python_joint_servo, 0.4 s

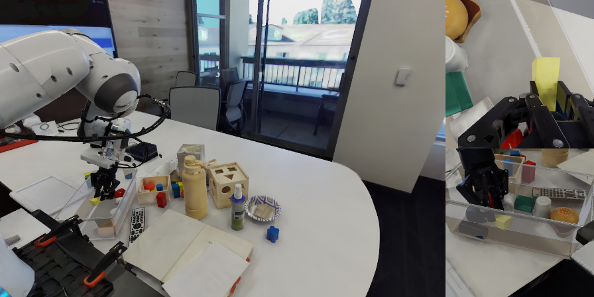R joints -11 69 41 -100 -33 124 32, 403 300 56, -51 4 -86, -18 97 15, 27. Camera -10 -539 653, 78 45 -44, 49 -87 -1
arm.servo_j([-0.188, 1.196, 0.715, -1.752, -0.575, 2.164, 0.558])
arm.gripper.move(0.027)

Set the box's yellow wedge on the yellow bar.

arm.servo_j([-0.263, 0.972, 0.874, -1.870, -0.543, 2.008, 0.490])
arm.gripper.move(0.000)
